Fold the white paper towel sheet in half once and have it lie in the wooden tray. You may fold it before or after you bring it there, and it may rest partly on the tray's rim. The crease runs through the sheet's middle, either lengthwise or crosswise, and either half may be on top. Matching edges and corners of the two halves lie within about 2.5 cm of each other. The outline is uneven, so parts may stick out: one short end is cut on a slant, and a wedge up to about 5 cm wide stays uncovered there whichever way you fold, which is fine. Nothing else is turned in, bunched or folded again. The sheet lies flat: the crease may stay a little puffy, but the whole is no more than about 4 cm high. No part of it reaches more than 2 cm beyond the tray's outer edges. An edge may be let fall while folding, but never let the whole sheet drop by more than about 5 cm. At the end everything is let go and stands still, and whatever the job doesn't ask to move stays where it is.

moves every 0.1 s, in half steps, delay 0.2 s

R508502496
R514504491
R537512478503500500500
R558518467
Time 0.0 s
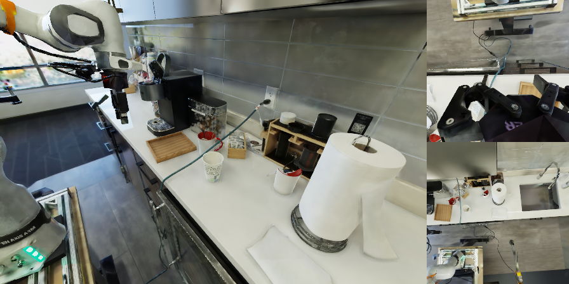C533 R418571390500597477440518578088e341485315

R591526447506500499492
R613532435507500500492
R632540423509500502489
R644544417509500502500
R650546413508500499491
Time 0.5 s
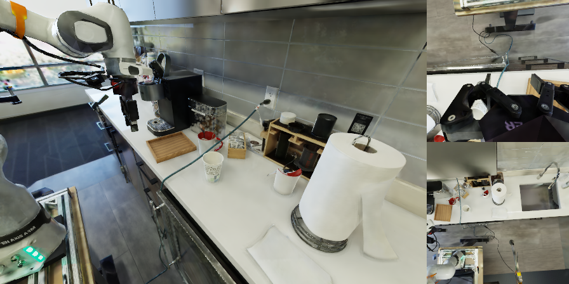C533 R430574383500598481441516580079e343484316

R653548413508500499495
R653546416507500500491
R656542418507500500500
R660540419507498500491
R666542418507498500495
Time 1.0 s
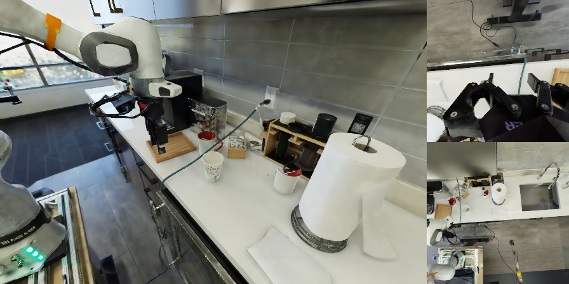C533 R457584366500599488443510582067e355482321

R666544418507498500491
R666546421509500502495
R664550424510500503491
R664554427510500503495
R660562429510500503492
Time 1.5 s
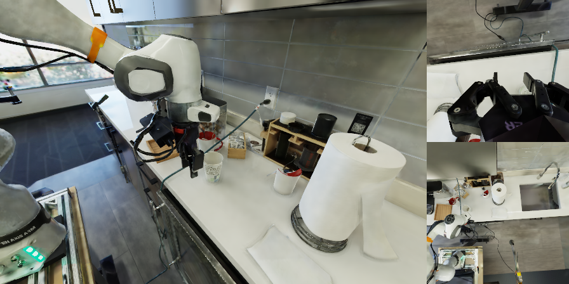C533 R484592349501600494444506583054e374483327

R656568431509500502500
R647576436507498500500
R642582440
R630588446
R625592449
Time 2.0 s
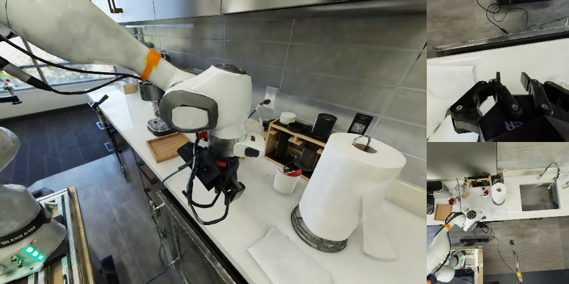C533 R508604335499600499446500584045e398492333

R614592454
R607588459
R593576468
R582562475
R566542483
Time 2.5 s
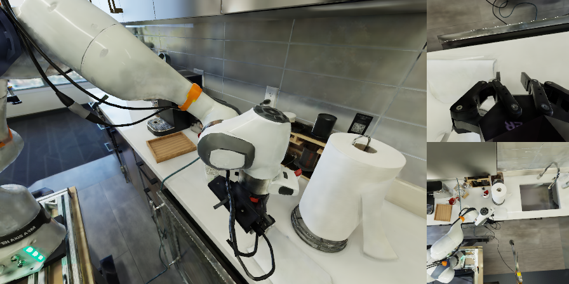C533 R527623324499600499445500584045e418507334

R553526490
R538510496
R526500502
R519494505
R515494504
